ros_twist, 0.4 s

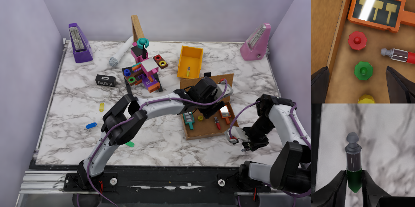R 124 -335 70, -25 20 -95, 95 23 -20, 13. L 304 -194 77, 32 -71 -62, -91 -41 -1, 54. Camera -175 60 936, 50 -1 -87, 0 -100 1

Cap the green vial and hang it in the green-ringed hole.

right_twist: {linear: {x: 0.000, y: 0.000, z: 0.000}, angular: {x: 0.00, y: 0.00, z: 0.00}}
right_gripper: {position: 0.000}
left_twist: {linear: {x: -0.007, y: 0.001, z: -0.064}, angular: {x: 0.00, y: 0.06, z: -0.29}}
left_gripper: {position: 0.044}
